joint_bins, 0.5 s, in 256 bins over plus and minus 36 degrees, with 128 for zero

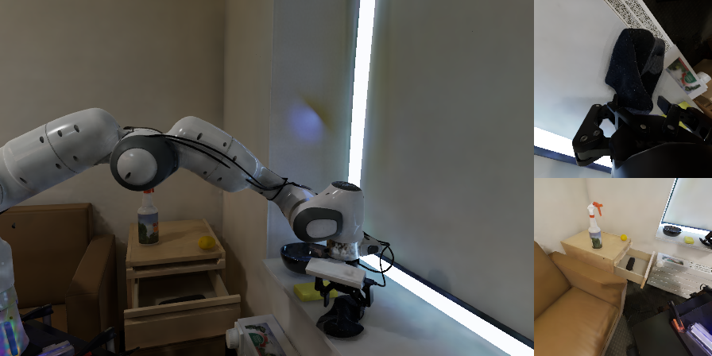R joints -53 63 5 -61 4 129 -50, 529 -595 69, 16 1 -99, 10 99 3, 87. Camera -345 -807 554, 88 45 -16, 46 -89 3

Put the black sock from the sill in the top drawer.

128 130 129 130 128 128 128 98
